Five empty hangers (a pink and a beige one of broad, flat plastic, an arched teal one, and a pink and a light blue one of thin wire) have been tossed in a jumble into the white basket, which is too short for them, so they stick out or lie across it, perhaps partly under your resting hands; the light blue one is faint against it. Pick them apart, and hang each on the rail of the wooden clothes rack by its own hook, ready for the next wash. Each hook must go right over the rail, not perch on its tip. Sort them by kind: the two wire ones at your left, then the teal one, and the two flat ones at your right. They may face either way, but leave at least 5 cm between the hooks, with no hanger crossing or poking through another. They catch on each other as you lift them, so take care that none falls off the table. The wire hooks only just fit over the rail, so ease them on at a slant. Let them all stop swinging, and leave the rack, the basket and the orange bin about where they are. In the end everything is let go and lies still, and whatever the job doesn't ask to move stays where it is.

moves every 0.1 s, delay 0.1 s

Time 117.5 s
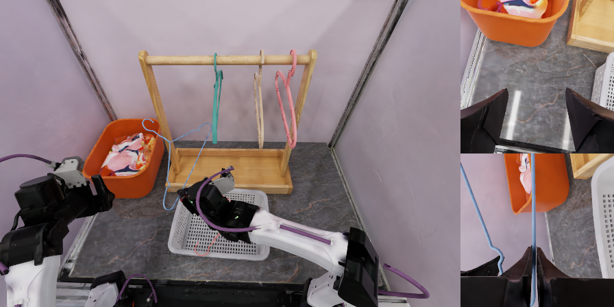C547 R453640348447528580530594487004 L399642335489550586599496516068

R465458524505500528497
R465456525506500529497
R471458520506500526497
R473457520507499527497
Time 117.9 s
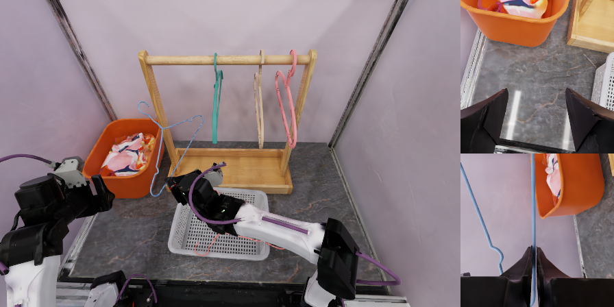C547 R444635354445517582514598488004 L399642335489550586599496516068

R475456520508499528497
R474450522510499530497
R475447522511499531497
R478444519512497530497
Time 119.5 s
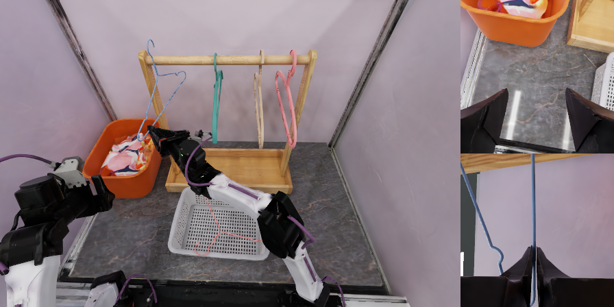C547 R432610386445472579462592506004 L399642335489550586599496516068

R502506507504497503497
R504510507504498503497
R505513507504499503497
R506517508503499502497
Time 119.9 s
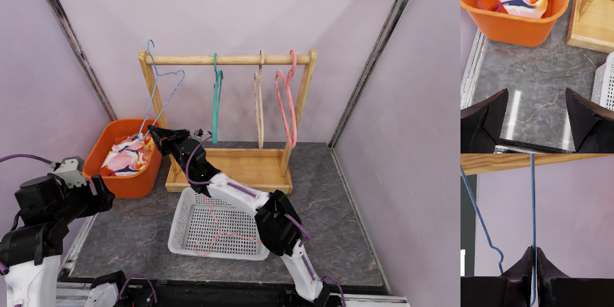C547 R431611387443470577461592507004 L399642335489550586599496516068

R505518507
R505518508502500500497
R505515507
R504517507
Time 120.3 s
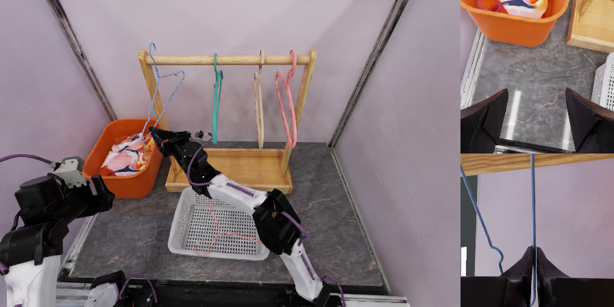C547 R431613387443469576460591507004 L399642335489550586599496516068

R504518506501501499497
R504521506
R504519506
R504516506
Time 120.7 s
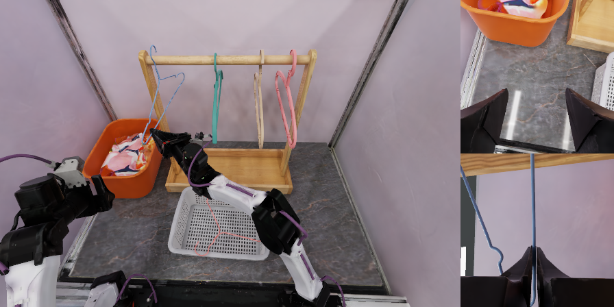C547 R431616388443469576460591507004 L399642335489550586599496516068

R504512505
R504511505
R504511505
R504509505
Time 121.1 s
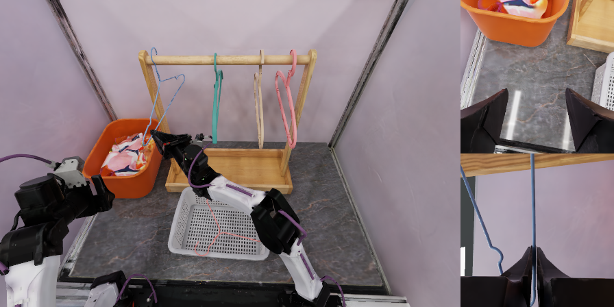C547 R431618388443470577461592507004 L399642335489550586599496516068

R503503503
R501495497
R500492495
R499494496
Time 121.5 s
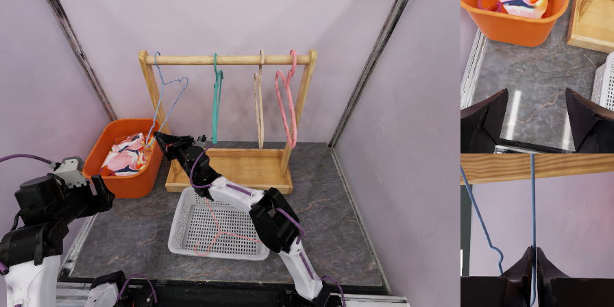C547 R433620390444470577461592508004 L399642335489550586599496516068

R499495496
R499497497
R499497497
R499497497
R499497497
R499497498
R500497499
R500498499
R500497499
R500498499
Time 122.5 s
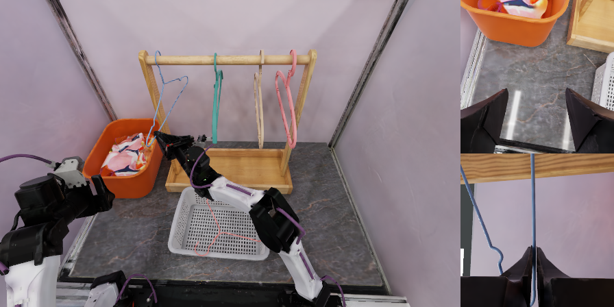C547 R433620390444469577461592508004 L399642335489550586599496516068

R501497500
R501498499
R500498499
R500498499
R500498499
R501498500
R500498499500500499531
R501498500500500499531
R500498499500500499527
R500498500
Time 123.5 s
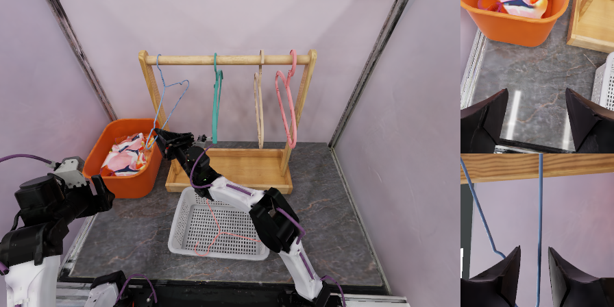C547 R433620390444469577461592509034 L399642335489550586599496516068

R500498499
R501498500
R500498499
R510487495502500502500
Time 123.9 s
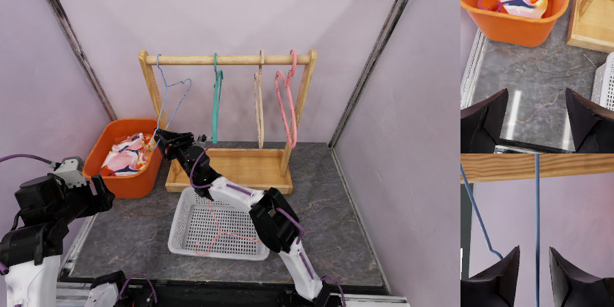C547 R433620390444470577462592509035 L399642335489550586599496516068

R519477490503499505500
R523481489503499505500
R522488490503499505500
R523499494503500504500
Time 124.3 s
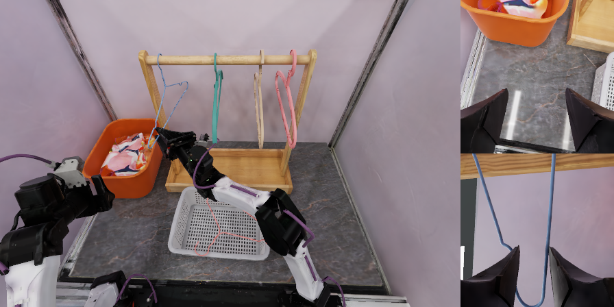C547 R437615385443467576460591510035 L399642335489550586599496516068

R524509497502500503500
R530519497502501498500
R535522495504502495500
R528513495504501496500
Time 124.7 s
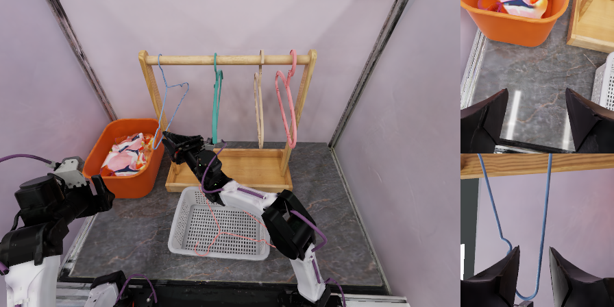C547 R445622384443471577465593509035 L399642335489550586599496516068

R527514495504502493500 L500502502499497499469
R525520496503502489500 L500504504499494497469
R525529496501503486500 L500505506499492496478
R529533496501504484500 L501506507499490495500
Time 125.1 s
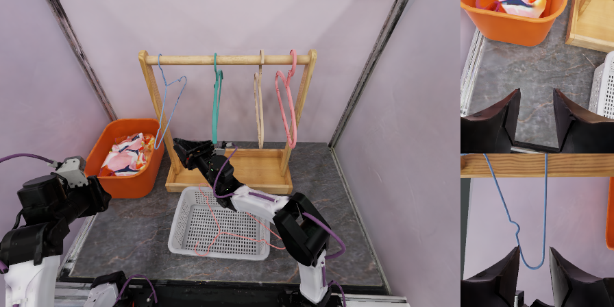C547 R452625381441474577473595512035 L400642336488551585598495517038

R531536496501505482500 L504506508499490495500
R533542495500505480500 L506506509500491495500
R534542494500505479500 L509507510500490495500
R535541492500505479500 L510508511500490494500
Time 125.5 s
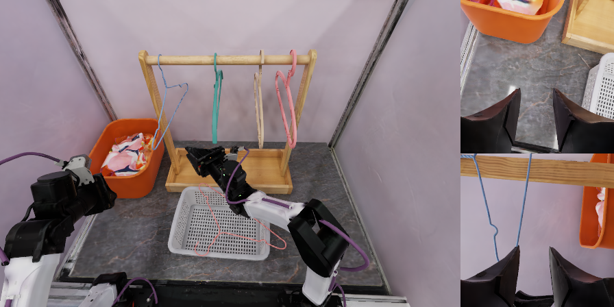C547 R462633378441482579489598514035 L404644337487554583597491521038

R535542491499505478500 L512508513501490494500
R536540490499506478500 L513508513501489494500
R537540490499507478500 L515508514501489494500
R538540490499508479500 L517507513502489494500
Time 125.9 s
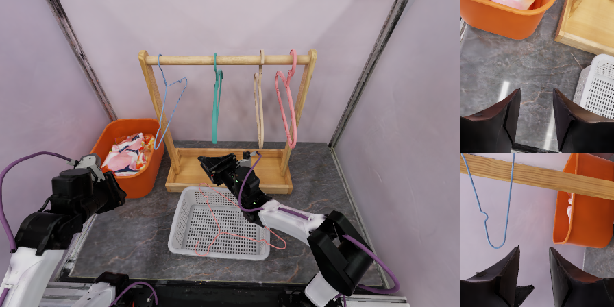C547 R473640373442492581508599515035 L411647340488556582596487524038

R538540488498507478500 L519508514502488494500
R539540487498507477500 L521508513503487493500
R538538487498507477500 L521507513503488494500
R537537486498506476500 L525507512503486493500
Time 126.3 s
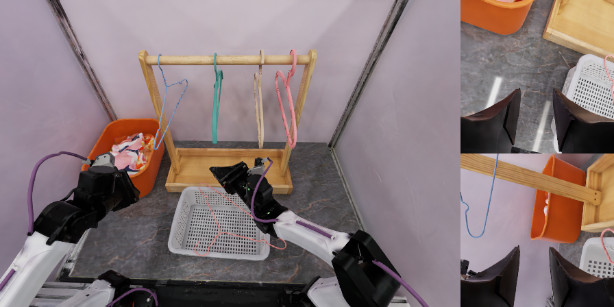C547 R484645366445500583525595517035 L421649343488558580594482528038

R536538486498505474500 L529507512504486493500
R531538489498504476500 L526505510504486493500
R527535489498502477500 L526506509504486494500
R523533489498499478500 L526506508505486494500
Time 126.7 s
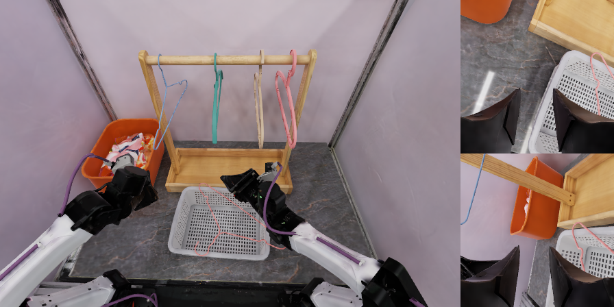C547 R494648359447507585544588520035 L434656346485561578591479535038

R521530487498497477500 L529504507506486494500
R516528490497497481500 L521501505505488495500
R514523492498497482500 L521501506505488496500
R514519494499497482500 L522502505506488496500
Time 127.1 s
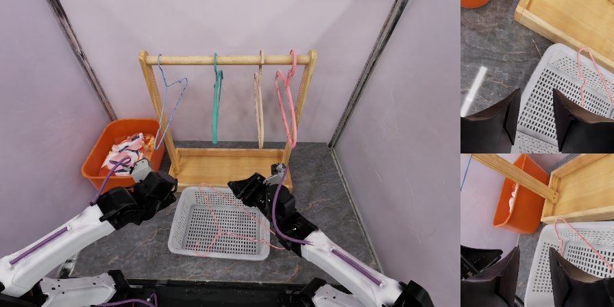C547 R499649355446512583554581523035 L444660347483562577589475539038

R517513494500497481500 L529505505506489496500
R514507496501497485500 L524505504505491497500
R514502497501496485500 L522505504505490498500
R515500498502495484500 L523504503506490498500
